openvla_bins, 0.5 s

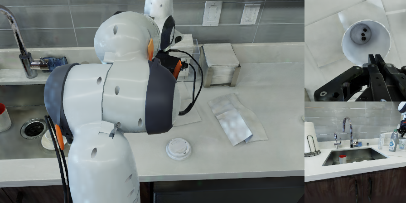R 18 -64 1057, -1 71 70, -99 -9 8, 7. Camera 862, 0 -70 -72

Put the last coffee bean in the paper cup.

127 153 152 128 129 128 0
